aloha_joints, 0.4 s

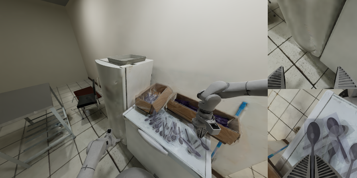R joints 77 -70 -159 -100 -35 54 49, 350 -466 79, -13 -19 -97, 8 98 -20, 7. L joints 68 -1 0 -103 1 55 0, 445 224 -177, 50 0 -87, 0 -100 0, 119. Base. Camera 58 25 663, 86 -1 -52, 0 -100 1
[1.179, -0.012, 0.002, -1.798, 0.011, 0.966, -0.003, 0.99, 1.347, -1.222, -2.766, -1.740, -0.613, 0.935, 0.860, 0.06, 0.000, 0.000, 0.000]

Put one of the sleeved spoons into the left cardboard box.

[1.179, -0.012, 0.002, -1.798, 0.011, 0.966, -0.003, 0.99, 1.307, -1.100, -2.766, -1.753, -0.419, 0.847, 1.000, 0.02, 0.000, 0.000, 0.000]
